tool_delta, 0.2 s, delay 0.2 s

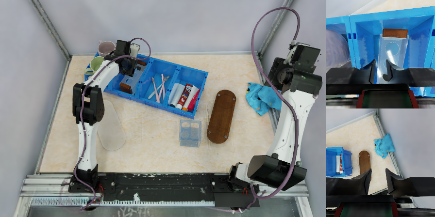R 406 649 467, 27 69 67, 92 0 -38, 47. L -205 889 727, 10 79 61, 93 14 -33, 34. Camera 964, -2 87 49, 100 3 0

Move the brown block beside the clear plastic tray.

R500500500500500500499 L491503511502499502501
